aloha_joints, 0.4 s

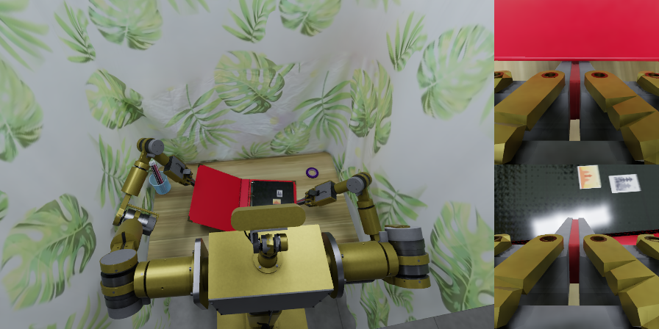R joints 116 -87 78 100 45 -101 132, 407 -230 80, 15 62 -77, 97 -22 1, 0. L joints -134 -76 119 -76 -56 100 66, 535 290 122, -5 -44 -90, -99 13 -1, 0. Camera -193 46 1306, 57 -2 -82, -7 -100 -3
[-2.333, -1.328, 2.075, -1.328, -0.982, 1.740, 1.153, 0.00, 2.028, -1.520, 1.367, 1.748, 0.777, -1.769, 2.299, 0.00]

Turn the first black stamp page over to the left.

[-2.319, -1.323, 2.079, -1.302, -0.969, 1.720, 1.181, 0.00, 2.007, -1.505, 1.381, 1.721, 0.780, -1.742, 2.256, 0.00]
